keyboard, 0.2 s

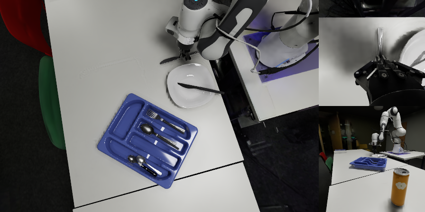R 115 795 431, 1 100 0, 26 0 -97, 10. Camera 817, 1 97 22, 100 -1 0

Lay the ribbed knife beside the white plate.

> d2 f4 x10
